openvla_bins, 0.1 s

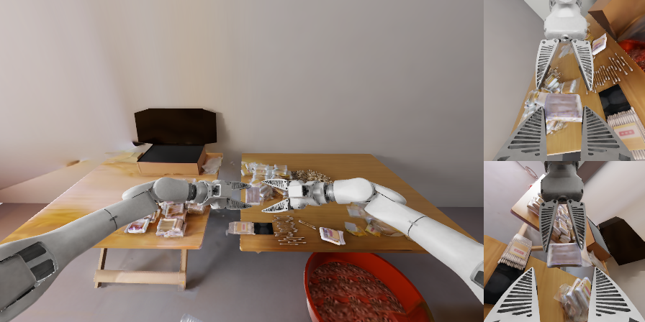R 94 141 781, -77 16 62, 1 -96 27, 103. L 25 141 782, 77 16 61, 1 96 -28, 69. Base. Camera 634, 0 -87 -50

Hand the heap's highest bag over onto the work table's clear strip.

125 126 127 128 128 128 222 131 126 127 128 128 128 101 128 128 128
